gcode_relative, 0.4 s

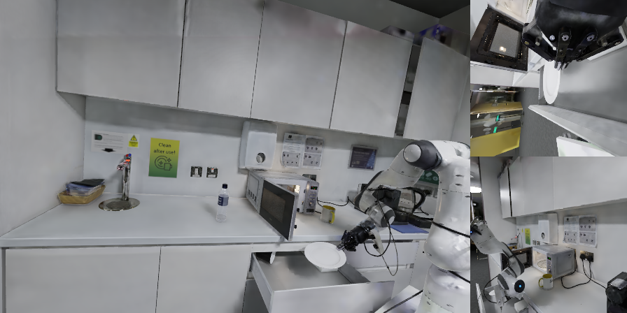R 366 3 -6, 20 83 -52, -14 -50 -86, 4. Camera -122 973 498, 86 -50 -10, -49 -86 12

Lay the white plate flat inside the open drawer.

G91 G1 X9.5 Y36.1 Z-27.3 A-0.3 B0.1 C-0.6 S0.0
